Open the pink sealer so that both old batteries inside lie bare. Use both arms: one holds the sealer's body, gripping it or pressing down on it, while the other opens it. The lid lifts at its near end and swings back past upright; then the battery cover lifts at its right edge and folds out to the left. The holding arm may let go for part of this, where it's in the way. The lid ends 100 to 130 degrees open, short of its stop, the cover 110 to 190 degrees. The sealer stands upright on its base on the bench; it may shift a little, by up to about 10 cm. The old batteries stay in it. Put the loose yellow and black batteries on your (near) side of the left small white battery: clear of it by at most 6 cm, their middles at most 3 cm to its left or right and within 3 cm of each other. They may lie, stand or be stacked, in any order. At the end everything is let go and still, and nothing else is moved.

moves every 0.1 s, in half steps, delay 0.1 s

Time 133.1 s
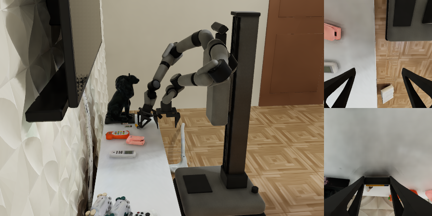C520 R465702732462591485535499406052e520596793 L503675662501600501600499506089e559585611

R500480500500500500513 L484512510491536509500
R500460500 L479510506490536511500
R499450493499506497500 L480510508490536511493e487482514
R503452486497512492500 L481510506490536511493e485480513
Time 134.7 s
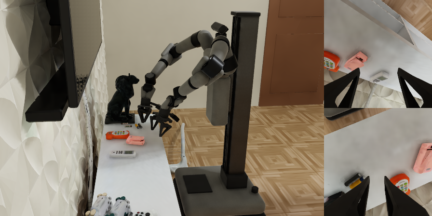C520 R471689715490597476475474407028e519598793 L489684667464593492555514418071e552581617

R510498469485528481494 L482512509493536510495
R509496469483528480500 L480510510492536512500
R510500469483530480494 L481510511489536513500
R510502469483530480500 L482512514490538511500
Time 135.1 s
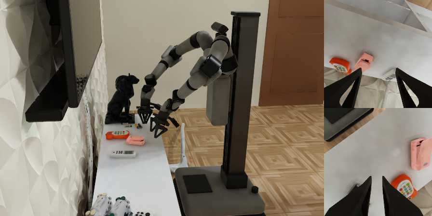C520 R473689710498594467450470419019e519602794 L485687668454589497529511405065e550582618

R510500469483528480500 L480510513492538512495
R506498470480530481500 L480510510492536512495
R505500471480530481500 L483512512490536511494
R506502474481530480500 L483512512490538511500
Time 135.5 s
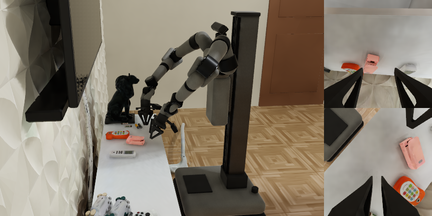C520 R475689705503590456431470434016e520606794 L481689670447585504503506400058e547582620

R506502474481530480494 L483510512492538512500
R503500475480530481494 L482510509492536512500
R502502477480530481500e513536506 L491508509495522506500
R502504477481530480500e515538505 L498502508497508501500
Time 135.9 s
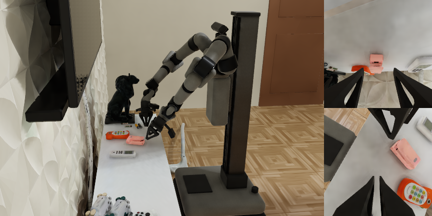C520 R475688699504583444415473454010e522612795 L478691671442581511481500402057e544583622

R506506478479530479500 L502500505
R505506480479530479500
R501502480479530479500
R500502482479530479500
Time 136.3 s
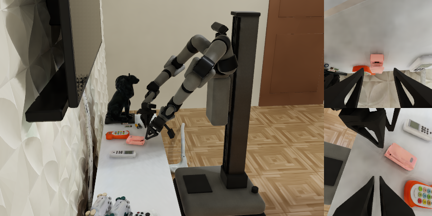C520 R476688695503573431405481476010e524618795 L478691671443581511480500402057e544583622

R501504489488518488500
R503504490490516488500
R497500488488520488500
R497500488487520485500
